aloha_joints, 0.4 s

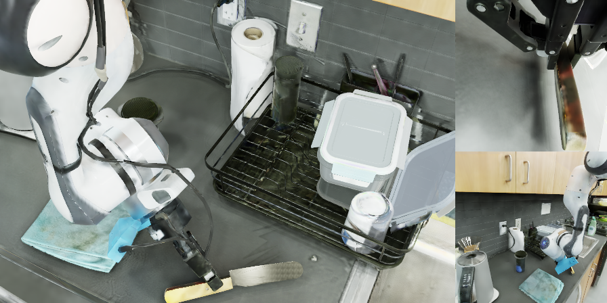R joints -10 36 1 -134 -76 129 105, 371 -204 28, -21 -71 -67, -59 -45 67, 16. Camera -51 -419 918, 60 27 -76, 41 -91 0
[-0.167, 0.633, 0.011, -2.339, -1.320, 2.255, 1.825, 0.18]

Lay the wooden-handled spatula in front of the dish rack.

[-0.167, 0.632, 0.011, -2.339, -1.320, 2.255, 1.825, 0.31]
